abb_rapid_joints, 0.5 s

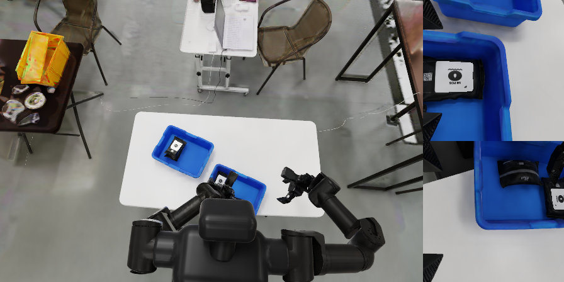R joints -13 -67 40 -98 -18 27 51, 308 -325 135, -2 41 -91, 92 -35 -18, 104. L joints -16 8 -52 -90 51 55 62, 345 -5 78, 50 8 -86, -33 -90 -28, 104. Camera 23 33 1507, 37 2 -93, 6 -100 1
T_ROB_R: MoveAbsJ [-13.4,-66.7,40.1,-97.7,-17.8,26.6,50.7], vmax, fine, tool0;
T_ROB_R: g_MoveTo 103.8;
T_ROB_L: MoveAbsJ [-15.9,7.9,-52.4,-89.6,51.2,55.0,61.6], vmax, fine, tool0;
T_ROB_L: g_MoveTo 103.8;

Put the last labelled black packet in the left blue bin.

T_ROB_R: g_MoveTo 103.6;
T_ROB_L: MoveAbsJ [-19.6,4.9,-55.4,-77.3,47.0,48.5,53.1], vmax, fine, tool0;
